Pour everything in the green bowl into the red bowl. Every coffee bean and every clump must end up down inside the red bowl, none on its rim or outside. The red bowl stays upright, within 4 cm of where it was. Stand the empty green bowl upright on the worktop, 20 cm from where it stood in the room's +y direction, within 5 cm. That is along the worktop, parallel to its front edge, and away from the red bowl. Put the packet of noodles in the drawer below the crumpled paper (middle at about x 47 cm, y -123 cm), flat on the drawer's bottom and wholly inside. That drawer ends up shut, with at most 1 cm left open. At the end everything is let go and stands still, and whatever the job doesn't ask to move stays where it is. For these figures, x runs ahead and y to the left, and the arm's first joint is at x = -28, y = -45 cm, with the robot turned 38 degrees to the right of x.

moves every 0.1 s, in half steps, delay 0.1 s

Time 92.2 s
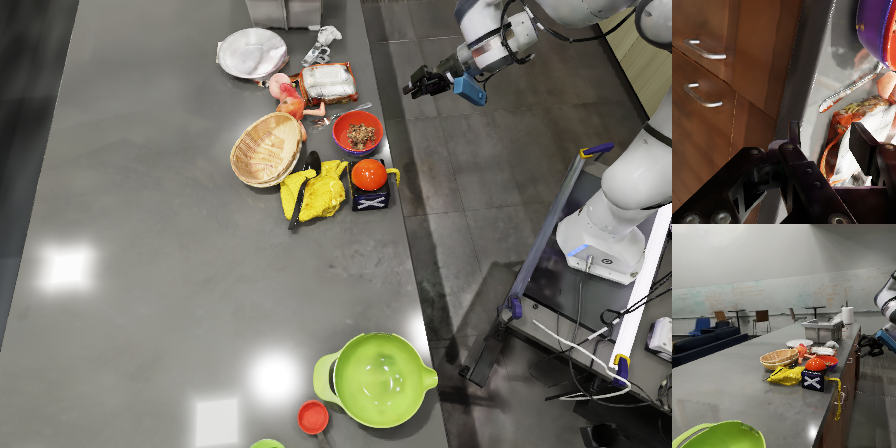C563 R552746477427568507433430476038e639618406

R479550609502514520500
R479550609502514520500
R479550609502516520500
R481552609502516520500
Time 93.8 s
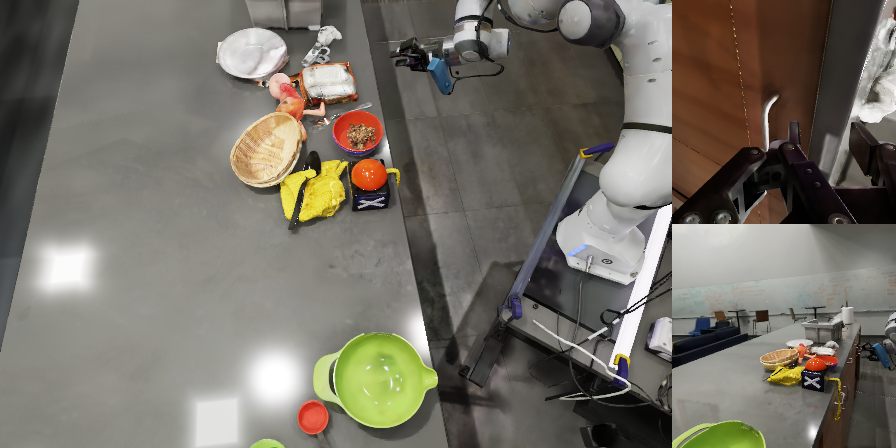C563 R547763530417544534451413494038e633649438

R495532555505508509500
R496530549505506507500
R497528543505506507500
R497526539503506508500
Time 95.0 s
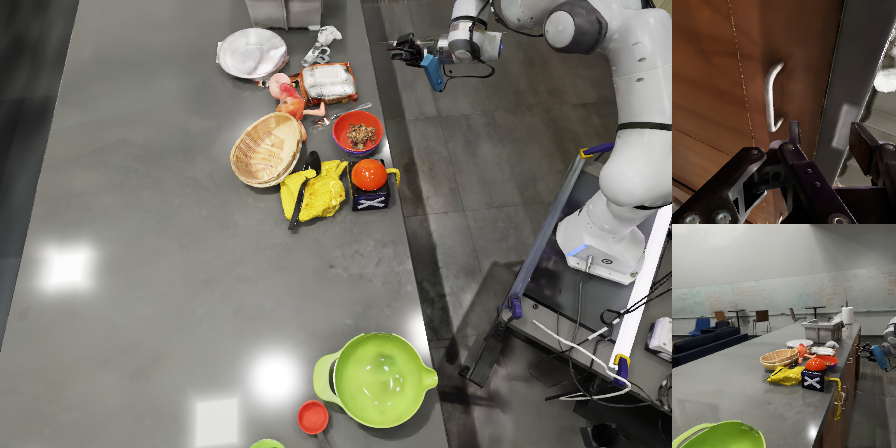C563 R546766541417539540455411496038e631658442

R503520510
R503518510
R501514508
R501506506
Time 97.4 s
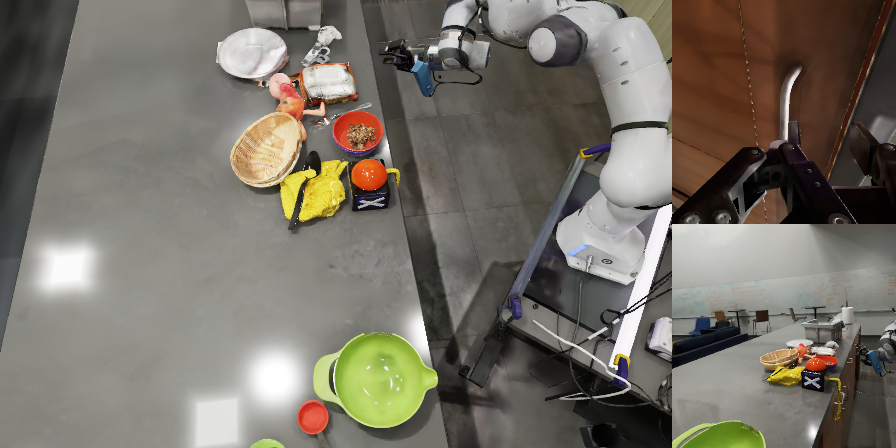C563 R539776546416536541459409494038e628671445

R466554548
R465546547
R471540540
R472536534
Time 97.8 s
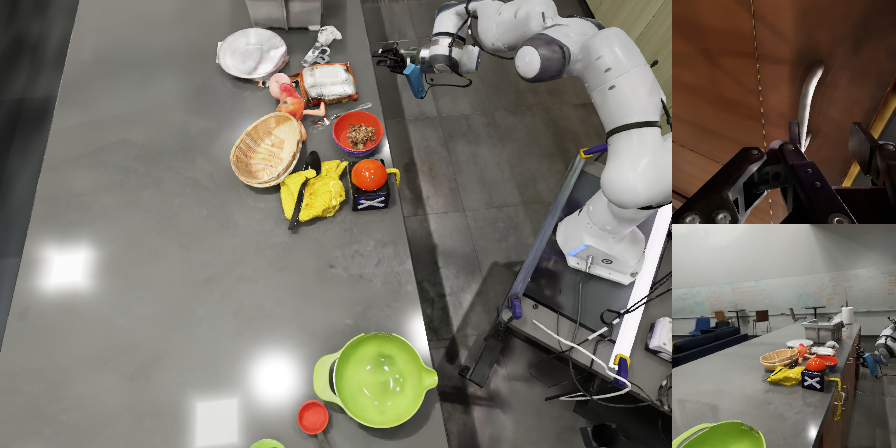C563 R534782551416535542459409495038e624683445

R475534529
R479530527
R481528524
R481528523
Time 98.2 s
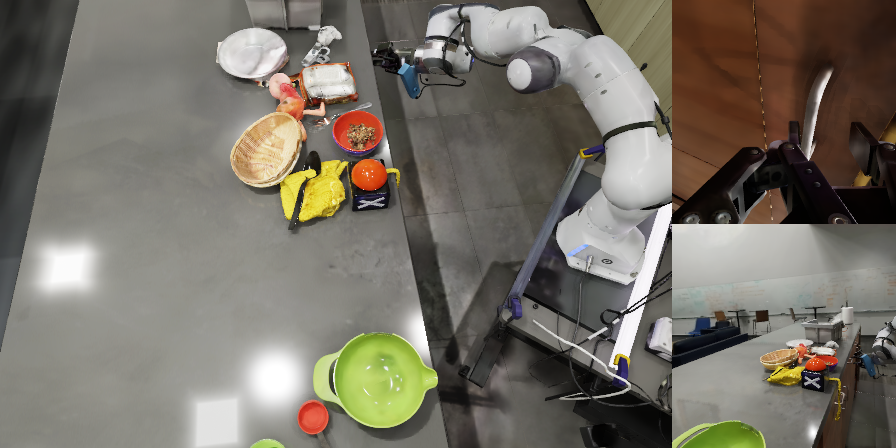C563 R531784553416535542459409495038e622690445

R483528522
R482528520
R488524518
R492522515
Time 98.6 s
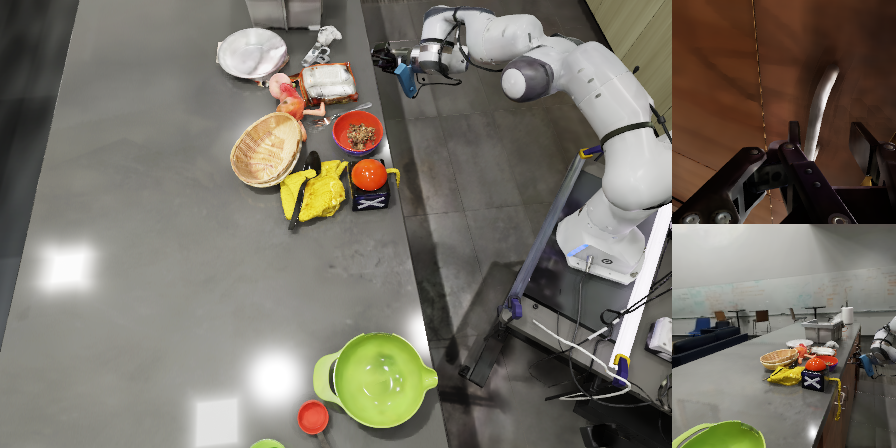C563 R529785554416535542459409495038e621694444

R495518513
R499518510
R501516510
R501516508
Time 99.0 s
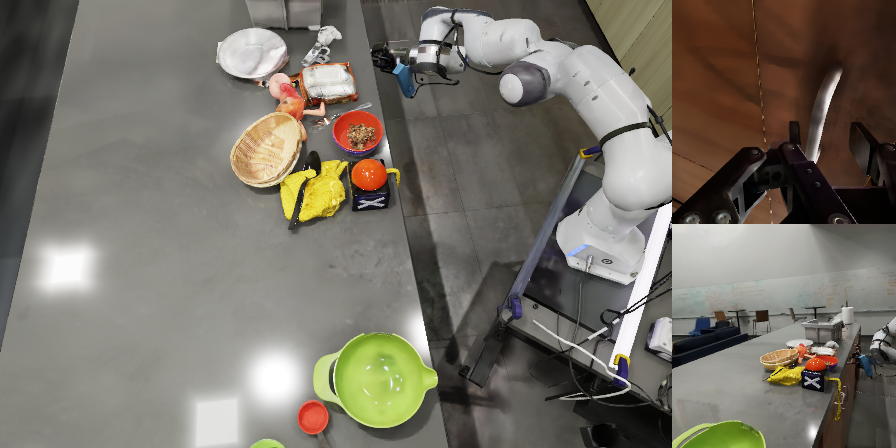C563 R528786555416535542459409495038e621697443

R499512508
R497504506
R497498506
R499494506
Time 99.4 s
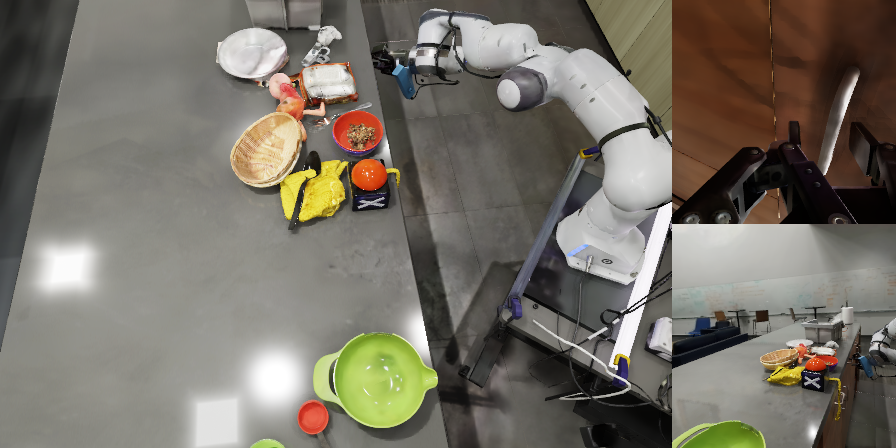C563 R528788555417537542458410496038e620700443

R500494504
R502496502
hold
hold
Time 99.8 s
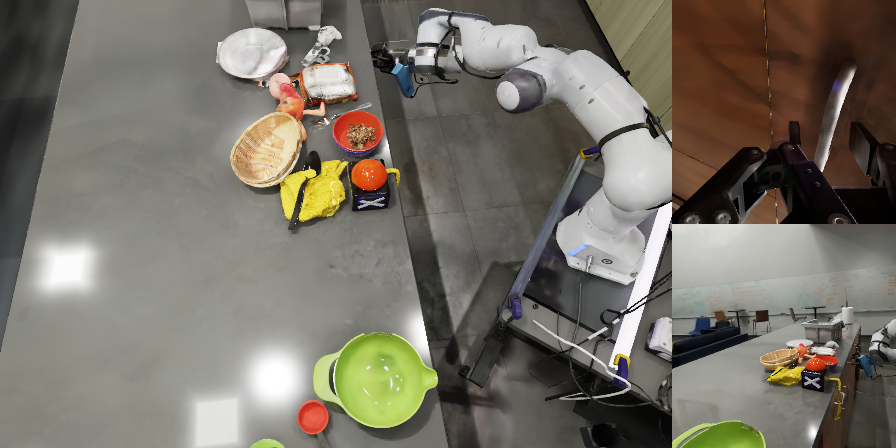C563 R528788556417537542458409495038e620701442

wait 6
R502500498500500500462
R502500498500500500462
R502498500500500500466
R500498500500500500475
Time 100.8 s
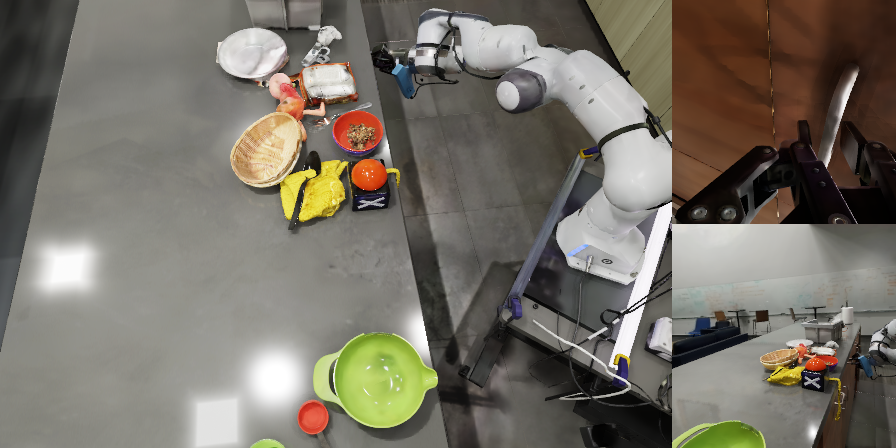C563 R528788556417537542458410496016e620701442

R500496500500500502485
R502498500500502500491
R502498500500502500491
R502498500500502500491
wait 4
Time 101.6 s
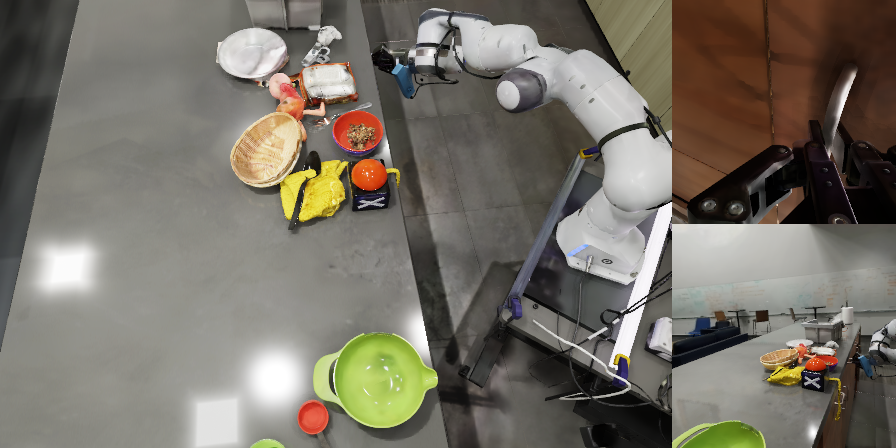C563 R528788556417537542458409496010e620700442

hold
hold
R516500500
R532500502
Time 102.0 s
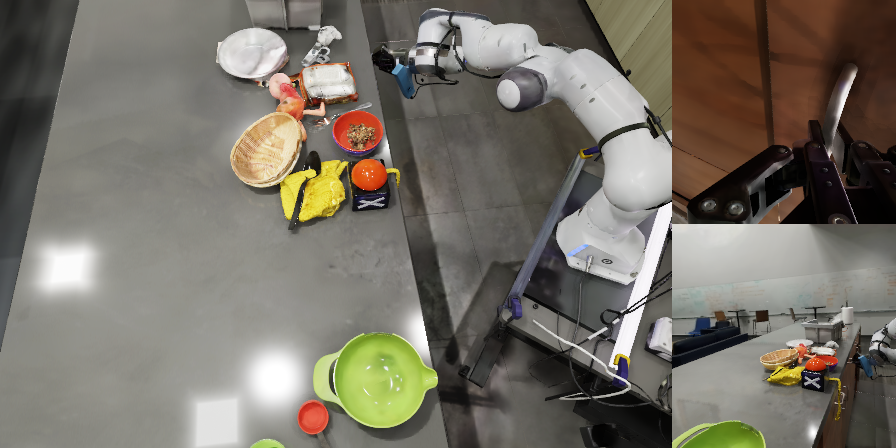C563 R529788556418537543458410496010e621699443

R557498505
R579498506
R596498509
R608498509
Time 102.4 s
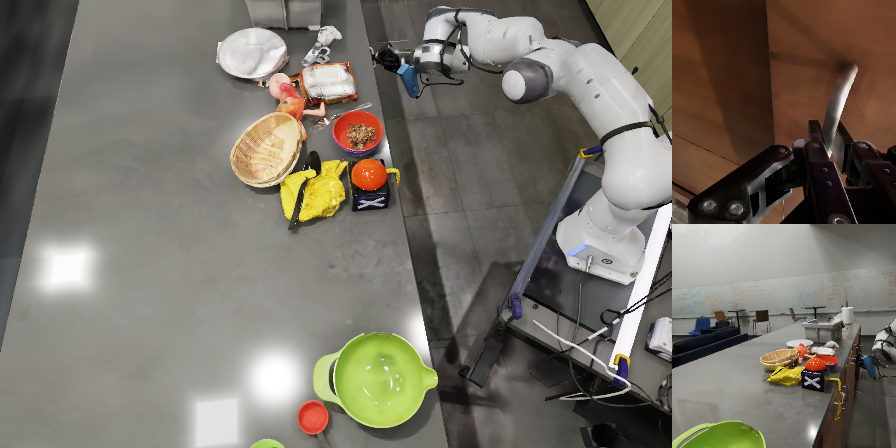C563 R536788557418537543457410497010e624694445

R612498511
R612498511
R612498511
R610498511
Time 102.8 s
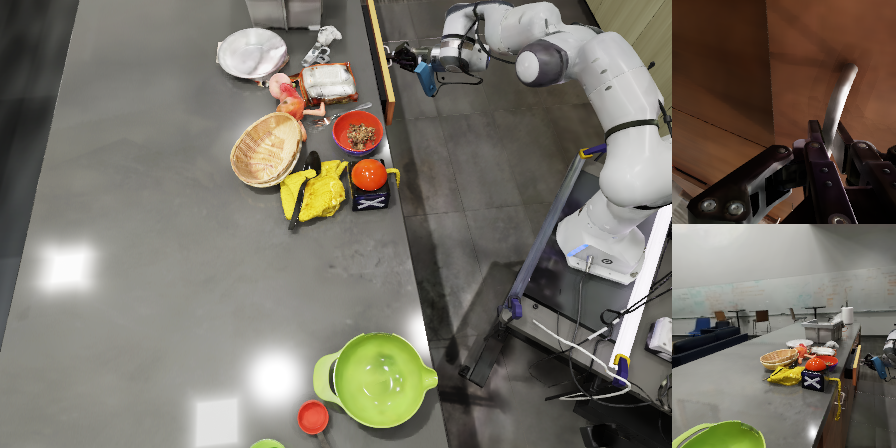C563 R549788558418537544457410497010e630687448

R608498509
R608498509
R606498509
R606498509
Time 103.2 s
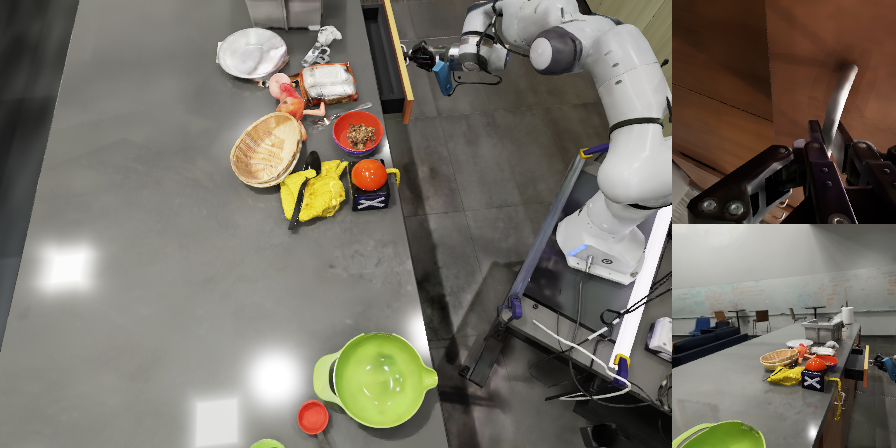C563 R564788559418537545458409497010e637682451

R606498509500494500491
R604498510500494500491
R604498510500494500491
R604498510500494500491
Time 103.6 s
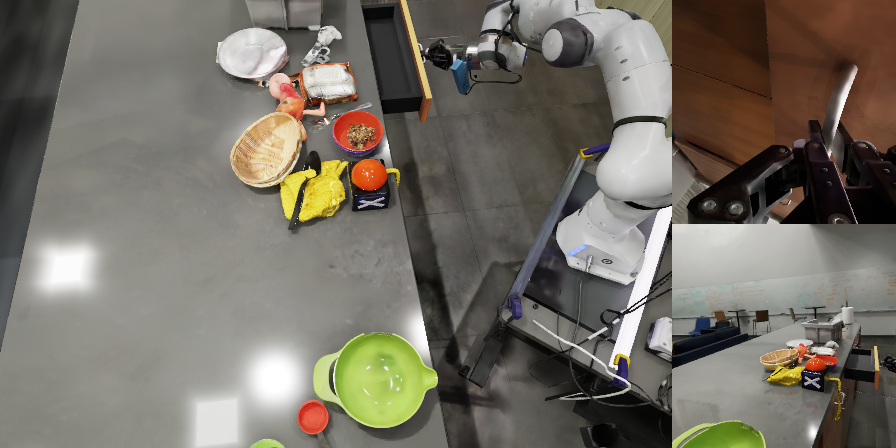C563 R578788561418537545458409497010e644679452

R602498510500494500491
R600498510500494500491
R573498507500494500491
R565498506500494500491
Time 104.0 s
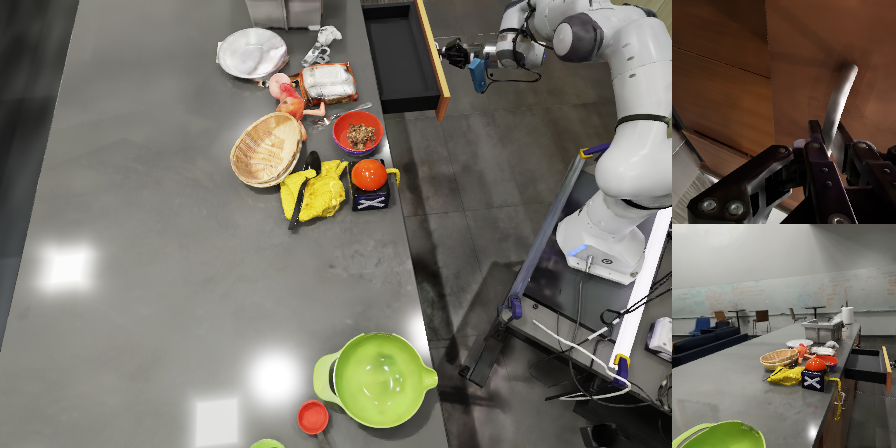C563 R592788562419537545458410497010e650677453

R555498505498494500491
R549498506498492500491
R541498505498492502491
R539498503498492502491
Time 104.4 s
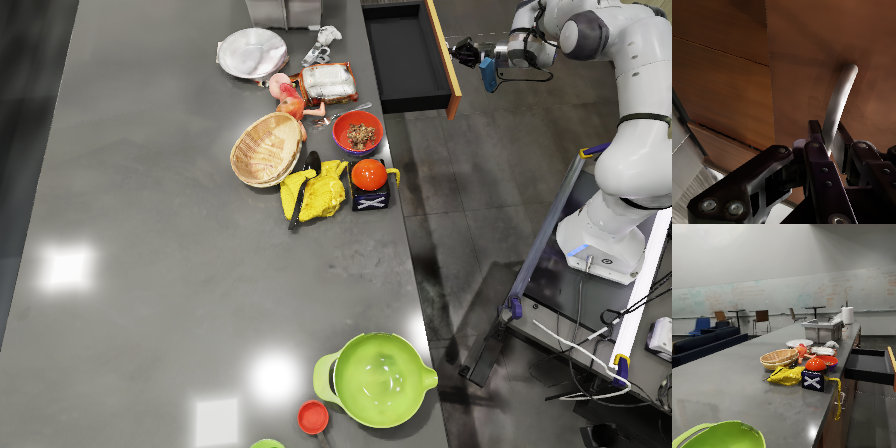C563 R601788563419537545457410497010e653677453

R535500504498492502491
R529500503498492502491
R527500503498492500491
R523500503498492500491
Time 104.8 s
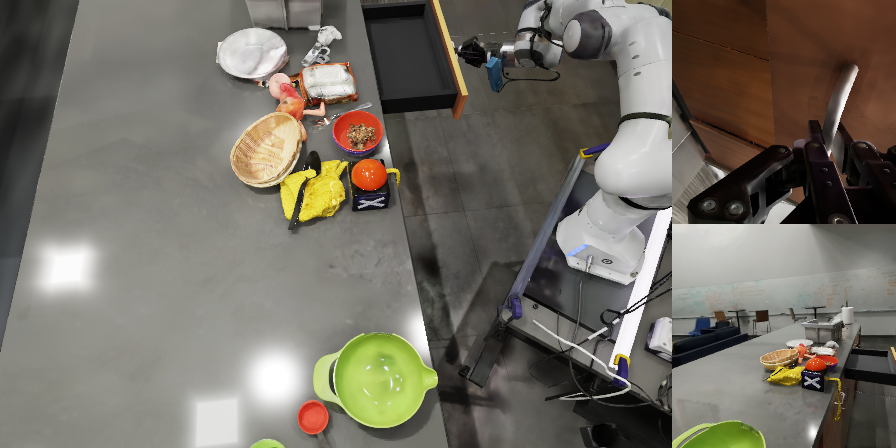C563 R605788563419536546457410496010e655677453

R523500503498492500491
R523500503498492502491
R518500502498492502491
R514500502498492502491
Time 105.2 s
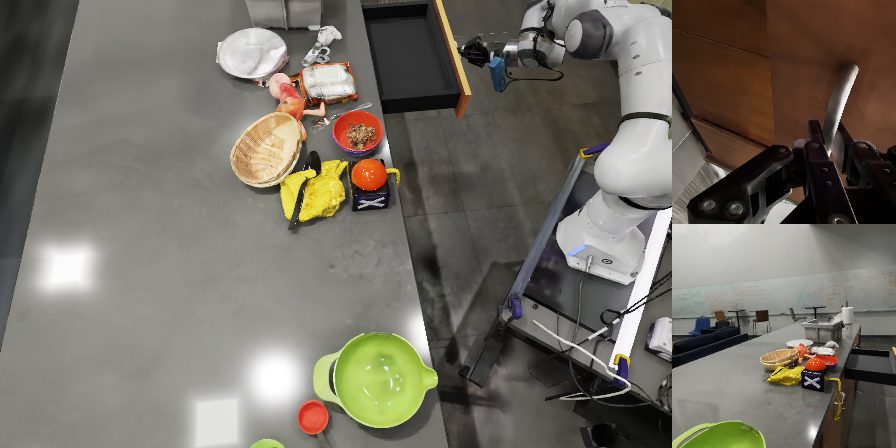C563 R608788563419536546457410496010e657677453

R510500501498492502491
R504500502498492502491
R502500502498492502491
R502500502498492502491
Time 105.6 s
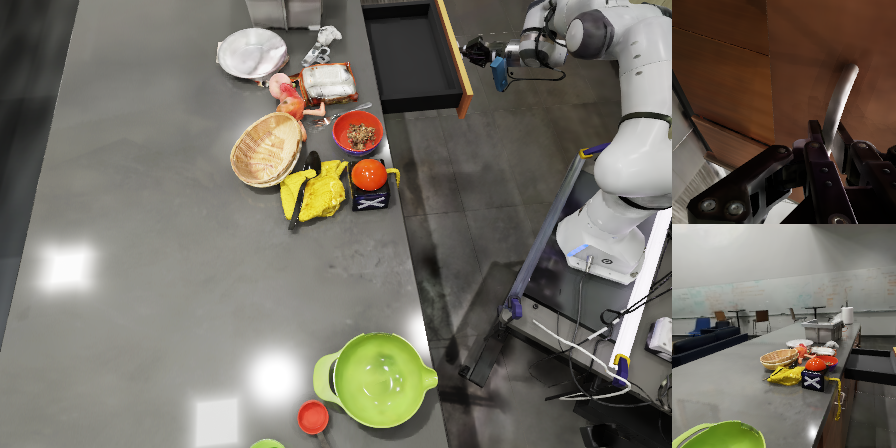C563 R609788563419536546457410496010e657677454

R502500500498492502491
R498498500498494502491
R494498501
R490498501
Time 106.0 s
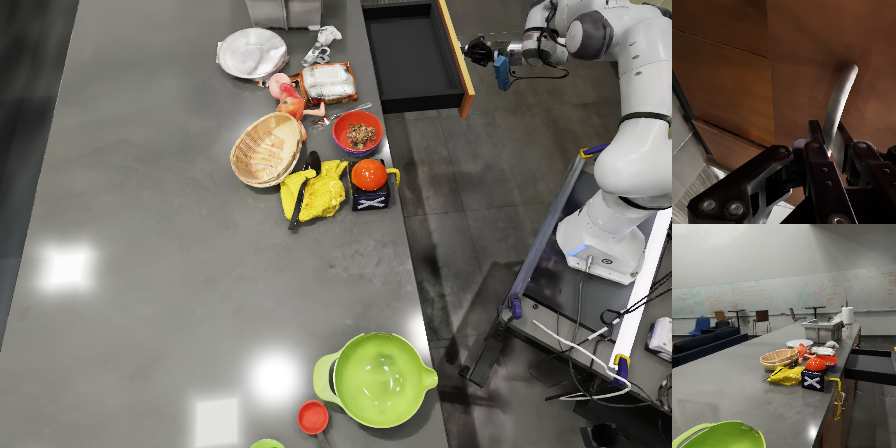C563 R611788564418537544457410496010e657677454

R490498501
R490498501
R490498501
R490500501500500500529
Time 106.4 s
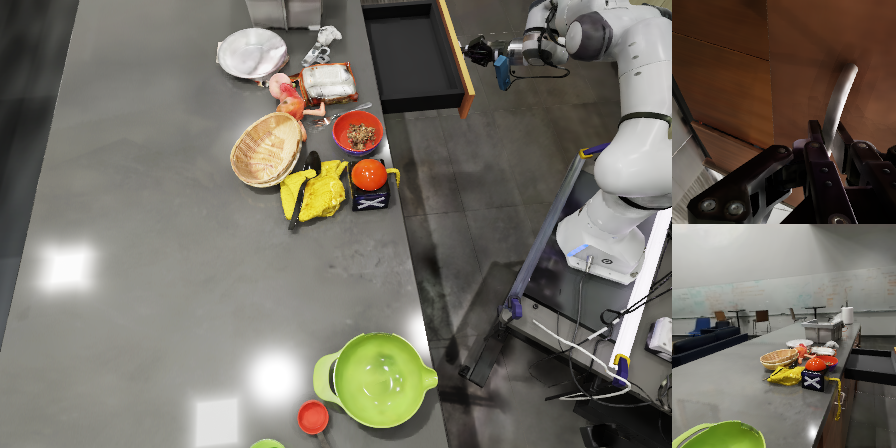C563 R611788563417536543458409496010e657678454

R492500501500500500529
R494500501500500500528
R504506503500502498519
R511508505500504498510
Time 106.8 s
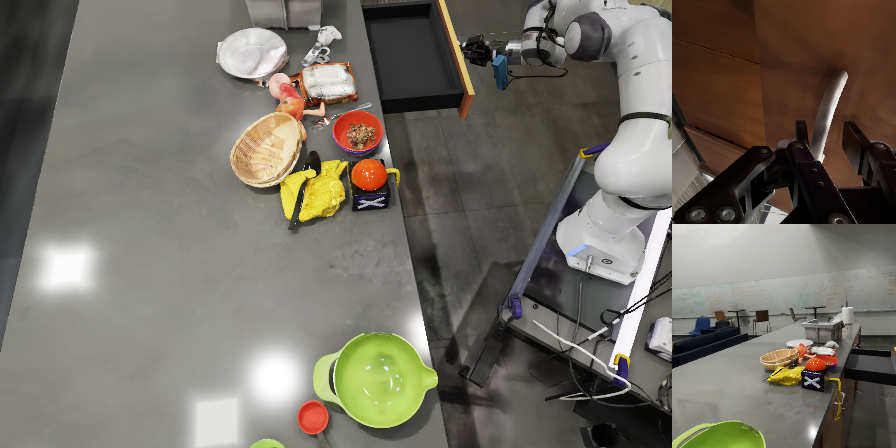C563 R608787563416535541459409495037e657678454

R511506505
R511506505
R511506505
R510506503
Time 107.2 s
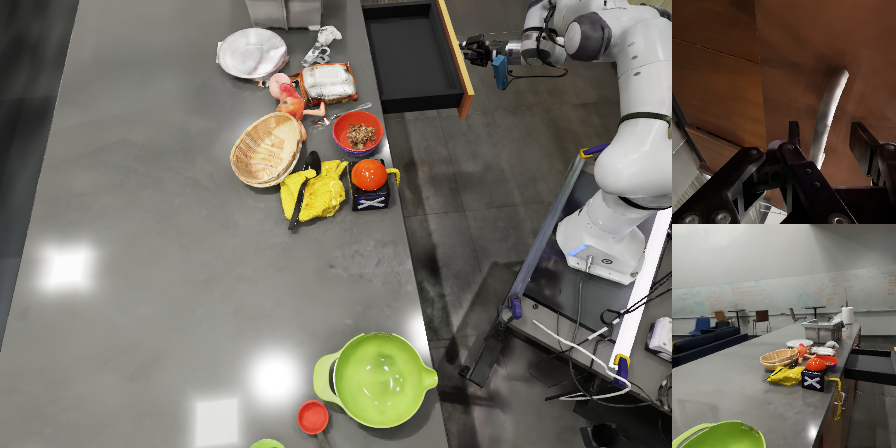C563 R609787563416535542459409495039e657678454

R506506503
R502504502
hold
hold
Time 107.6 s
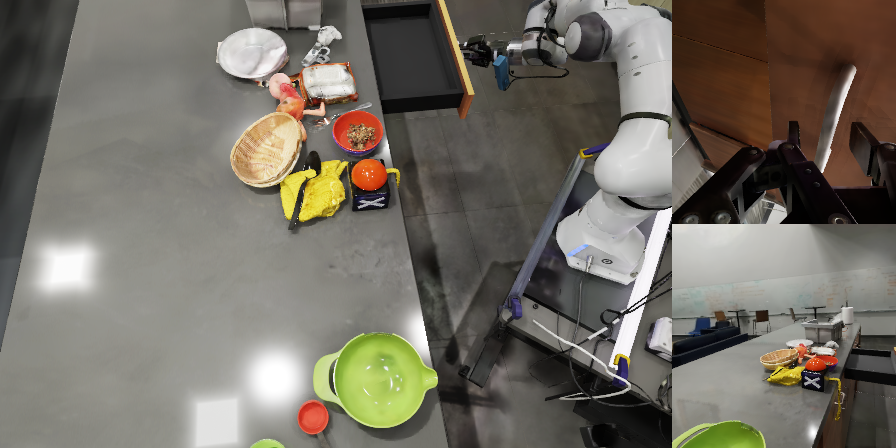C563 R610788563417536542458409496039e657678454

R511486493
R526472485
R531444476498496496500
R530418464493492495500
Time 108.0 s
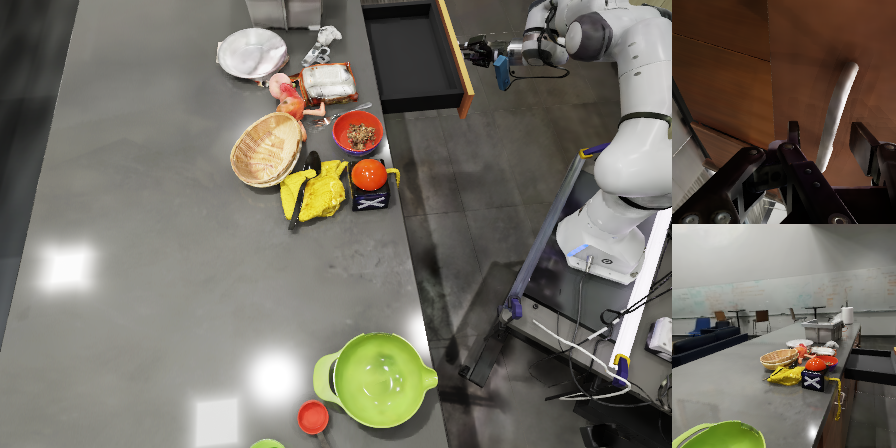C563 R611788564417536543458409496039e658677454

R517396456491486491500
R506384447487482490500
R493382440482480488500
R486386433480480488500
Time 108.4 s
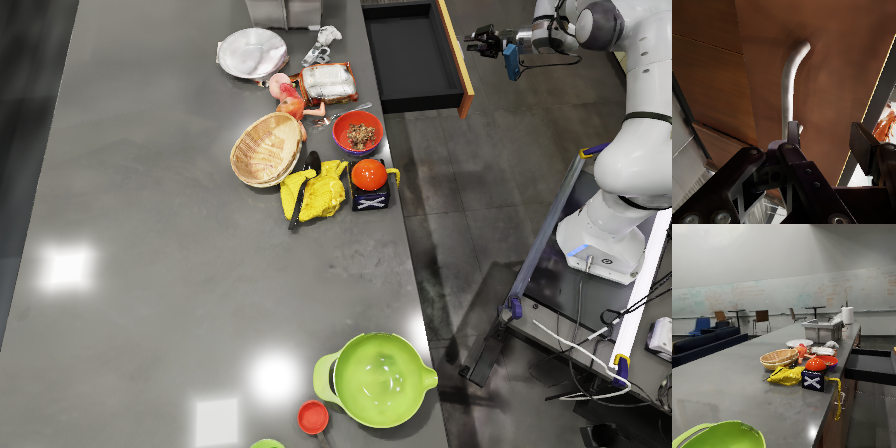C563 R614776563417540539455411497039e659668452

R471396427480480488500
R461406424482480488500
R446422420482482488500
R436434421485484490500
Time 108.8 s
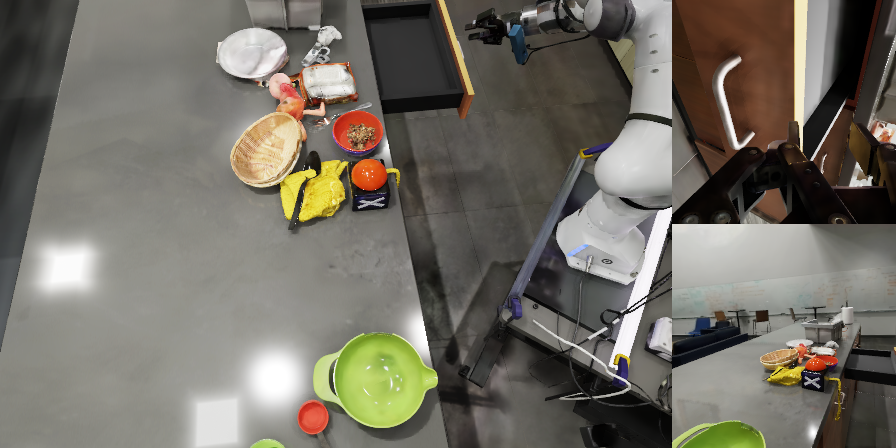C563 R610762558417547530450413499039e656656447

R428448422485486490500
R426460424487488490500
R425470429489490489500
R425474431491492489500
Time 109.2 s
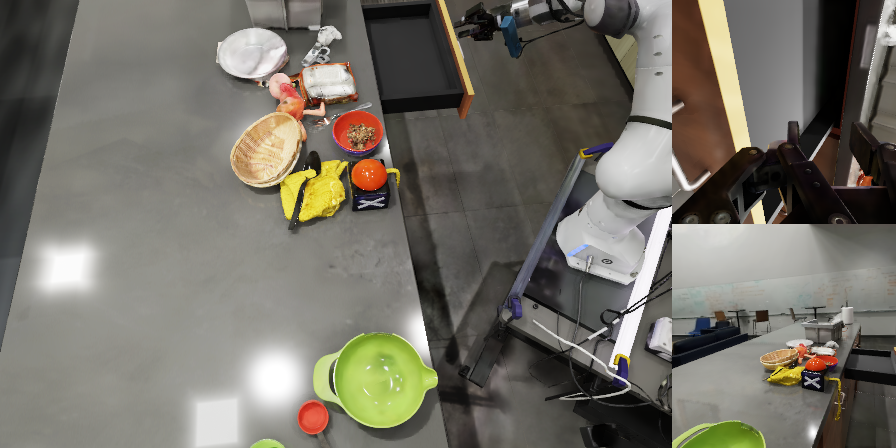C563 R597755551417551522448415500039e650648443

R425476432491492491500
R426474434491492491500
R426472436491492491500
R426472436491492491500
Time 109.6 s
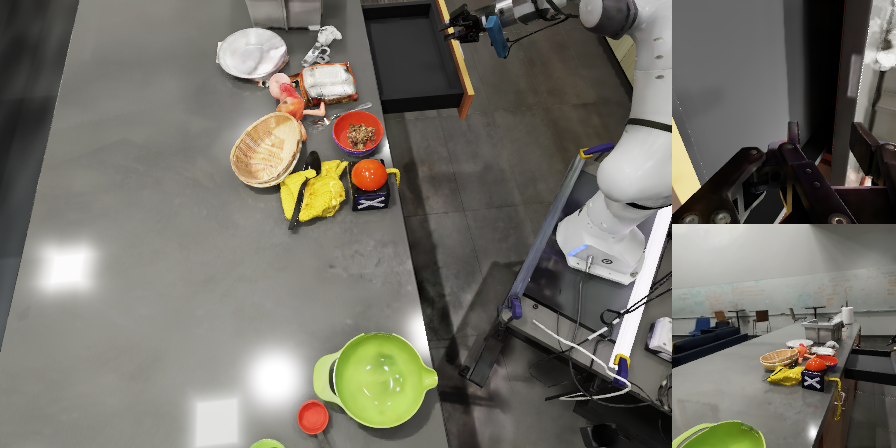C563 R583752544417554517446416501039e644644439

R424470437491494491500
R424472437491494491500
R426472438493492491500
R426474438493492491500
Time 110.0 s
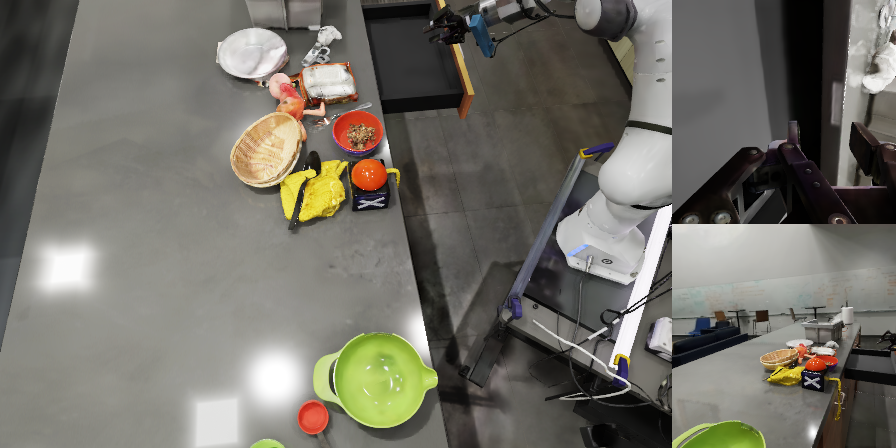C563 R571750538418556513444417502039e640642436

R426476440493490491500
R427478442493488491500
R425482447493484493500
R422484453493482495500
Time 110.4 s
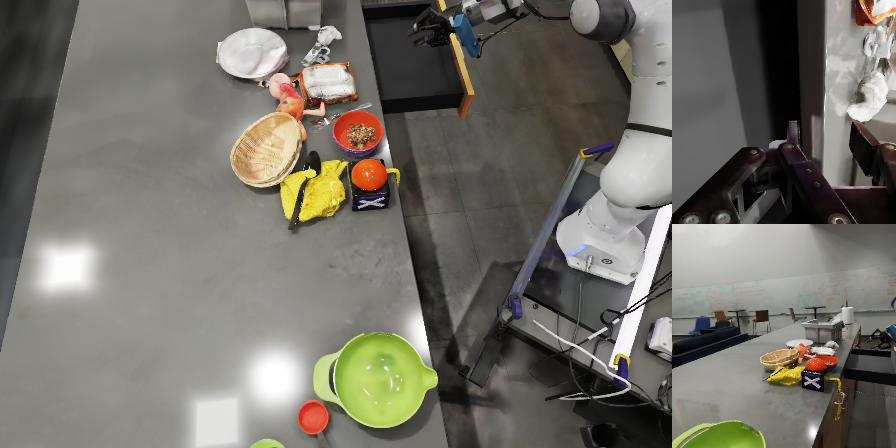C563 R556747531419558507442419501039e635641433

R419488460496480497500
R415492464496476498500
R411500466496472500500
R412508470494468503500
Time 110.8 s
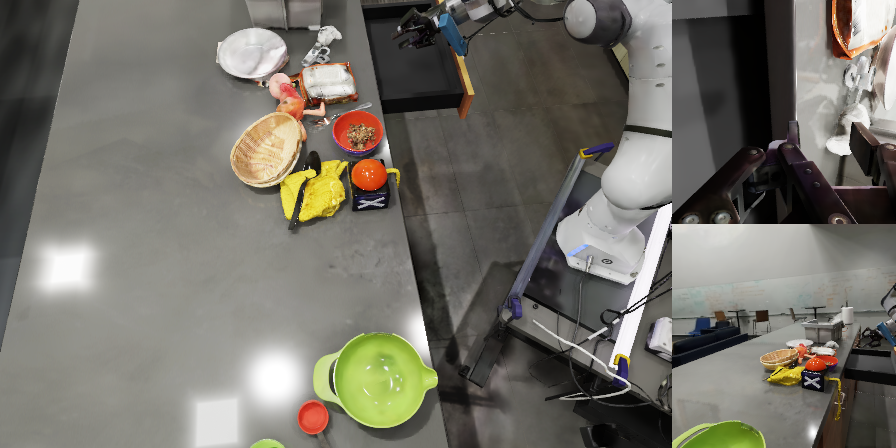C563 R545744526419558500442419497039e632642433

R437512479494476503500
R444514485494476503500
R448514486496476502500
R448510486496474502500
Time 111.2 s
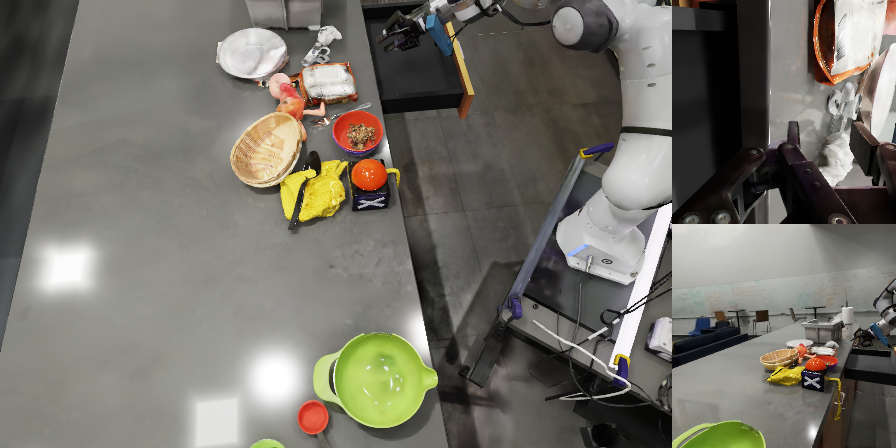C563 R534745523418557491444418492039e629647435

R458510487496478500500
R462510488496480500500
R468510488496482500500
R470508487496484500500
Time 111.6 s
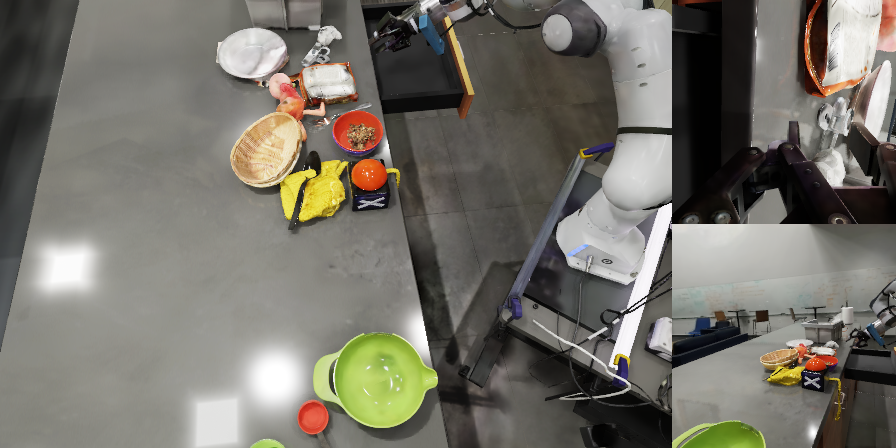C563 R528746522418555484446417487039e627652437

R474506487496484500500
R476506487496486498500
R478506487496486498500
R480506486496486498500
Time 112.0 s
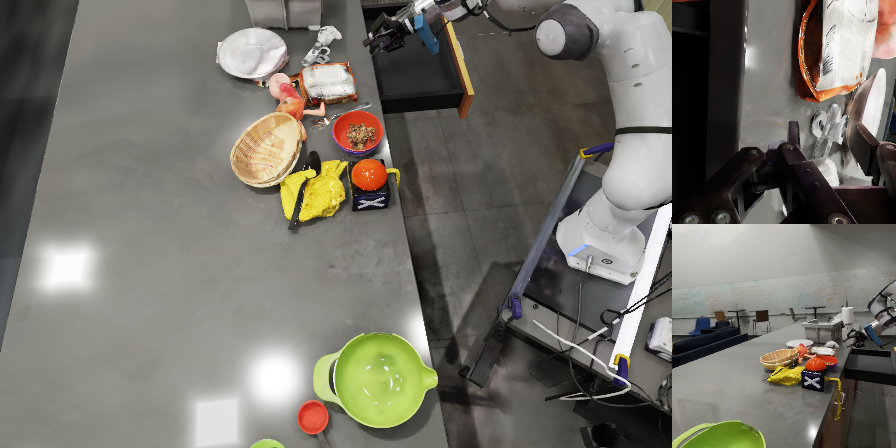C563 R524746521418554480448416485039e625657438

R482506486496486498500
R488506487496488498500
R495506489496490497500
R499506488496492497500
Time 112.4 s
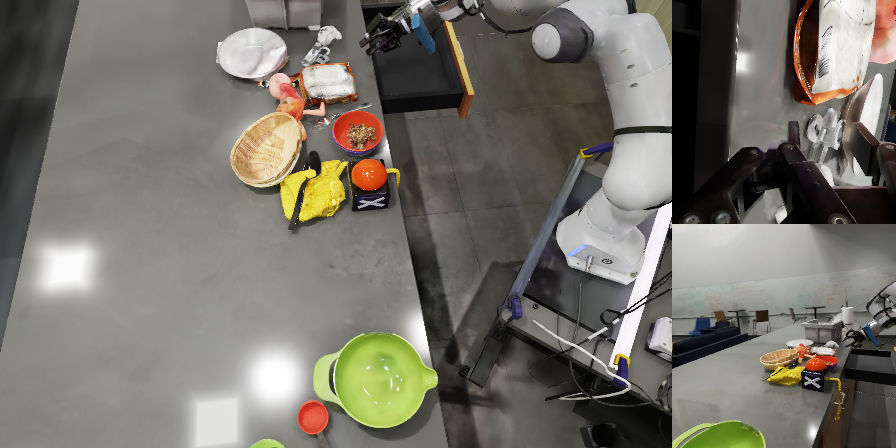C563 R522746521418553478449415484039e624659439

R500504486496492497500
R500504486498492496500
R500502486498492496500
R501502490498494496500
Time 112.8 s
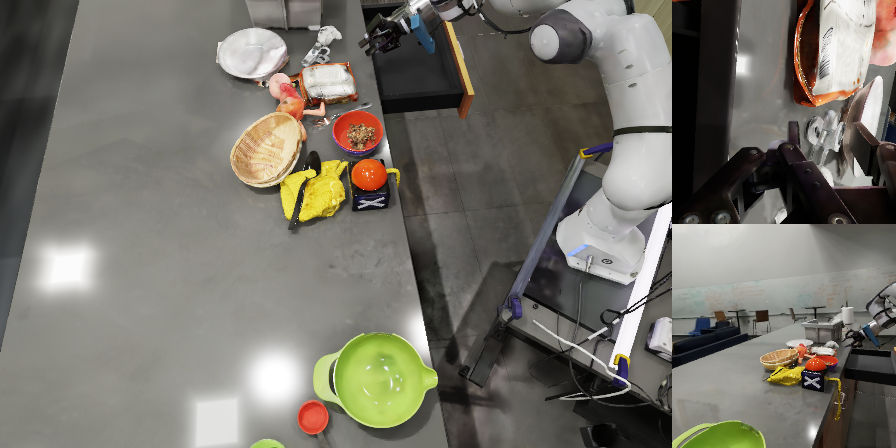C563 R522746520419554476449416483039e624660439

R501502494
R502504498
R502504500
hold
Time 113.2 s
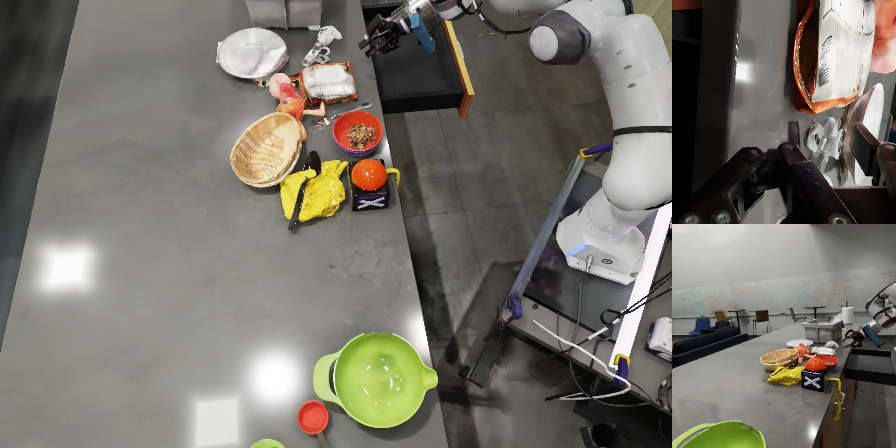C563 R522747519420554474448416483039e624660440

hold
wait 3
R489510495
R479522490
R464534486500502500500
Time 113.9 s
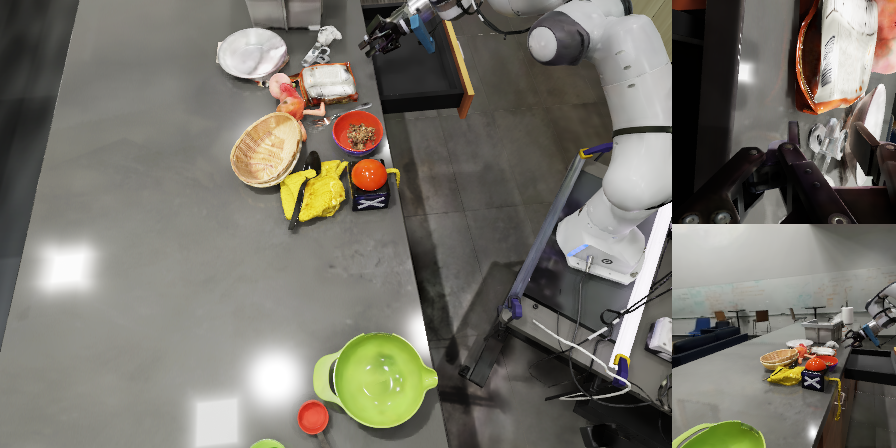C563 R521748519420555474448416483039e623661439

R456538487
R455536493500506502500
R464526502502508502500
R466518506502508504500
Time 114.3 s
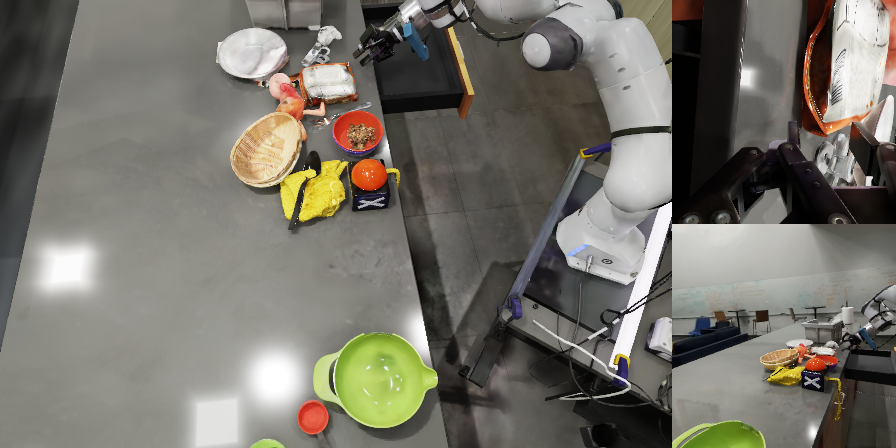C563 R517753515421555472447417483039e621664439

R471510510502508504500
R471504510502508504500
R471504510502508504500
R471504508500508504500
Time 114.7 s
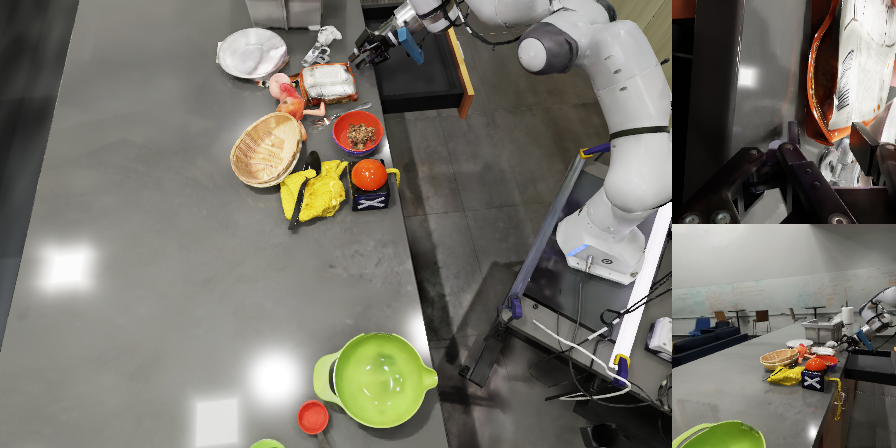C563 R514755515421556473447417483039e619666439

R471506508500508504500
R473506507500508504500
R479506511502508504500
R483502512502508504500
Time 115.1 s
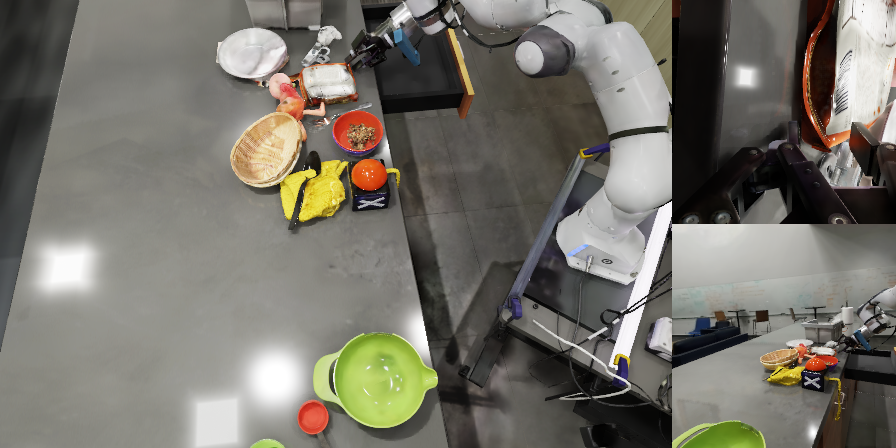C563 R511756514421556473447417483039e618668439

R487500512502508504500
R489498511503506506500
R489498511501506506500
R489498511501506506500
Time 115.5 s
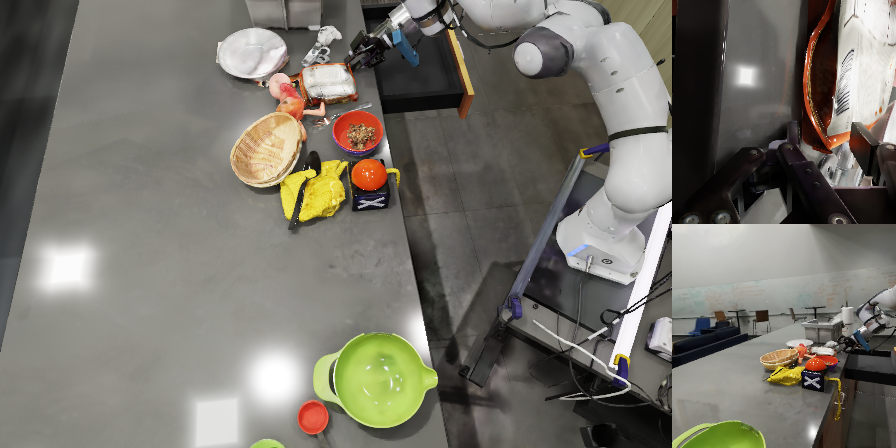C563 R510756514421556473447417483039e618668439

R491498511500506504500
R495500509
R499498506
hold
